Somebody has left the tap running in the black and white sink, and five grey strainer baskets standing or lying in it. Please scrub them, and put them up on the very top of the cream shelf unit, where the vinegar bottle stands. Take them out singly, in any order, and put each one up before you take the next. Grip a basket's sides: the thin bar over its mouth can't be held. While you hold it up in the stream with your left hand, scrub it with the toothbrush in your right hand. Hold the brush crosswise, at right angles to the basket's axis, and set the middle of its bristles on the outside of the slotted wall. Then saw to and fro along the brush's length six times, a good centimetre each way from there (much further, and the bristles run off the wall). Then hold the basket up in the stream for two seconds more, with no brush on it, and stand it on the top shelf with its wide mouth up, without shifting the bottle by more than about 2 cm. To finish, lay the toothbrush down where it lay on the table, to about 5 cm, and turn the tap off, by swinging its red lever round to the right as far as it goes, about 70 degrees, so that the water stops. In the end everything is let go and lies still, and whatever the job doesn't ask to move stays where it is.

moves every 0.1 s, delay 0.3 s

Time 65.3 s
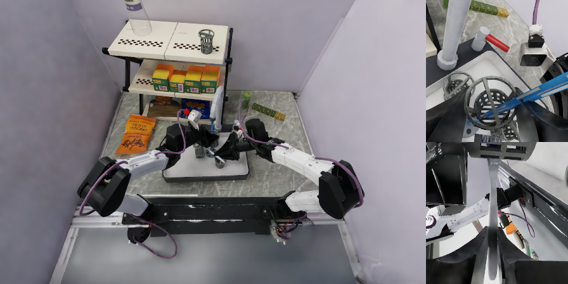C560 R507668334410542508538588473013 L507669362577514562561455435056

R504500500
R504500499
R503500499
R503500499
R503500499
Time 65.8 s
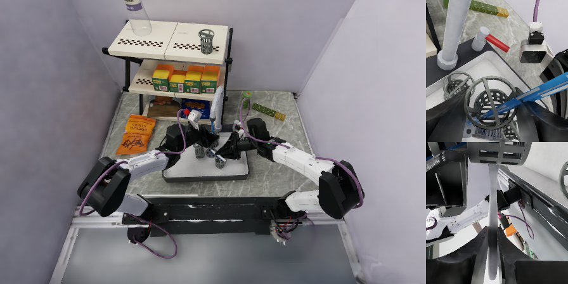C560 R508669335410542510538588473013 L507669362577514562561455435056

R503500500
R503501501
R502501501
R501502502
R501502502
R501502502
R501502502
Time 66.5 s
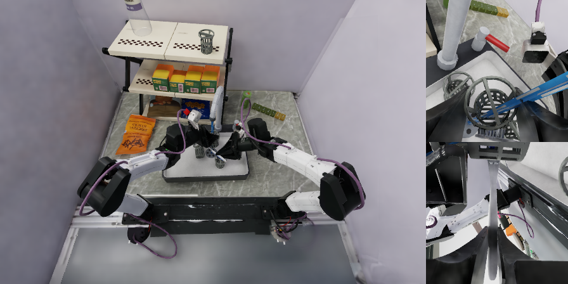C560 R509668335410543509539588472013 L507669362577514562561455435056

R500502502
R500502502
R500501501
hold
R497504506499500499490
R493506512498500498490
R493506512498500498490
R495505510
R502501499501501500490
R506498492502501501490
R509496487503501501490
R512495482504501502490
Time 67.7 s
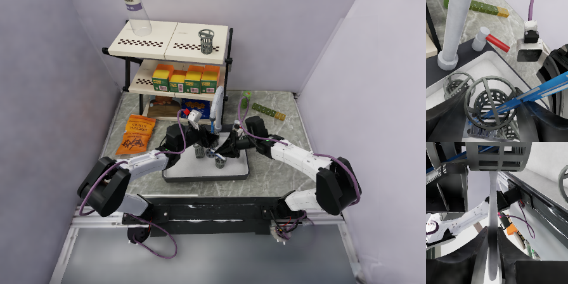C560 R508669337411544508540587471013 L507669362577514562561456434056

R509498486503500501490
R506502491
R498509501498500499490
R494513508496500498490
R490515513495500497490
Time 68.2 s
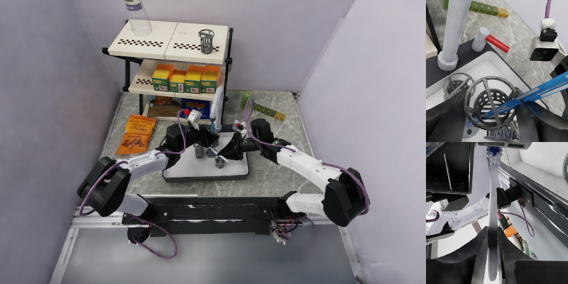C560 R511665333410541511538589475013 L507668362577514562561456434056

R487514518495500497490
R490506513
R493502507
R500498497501500501490
R504495491503500502490
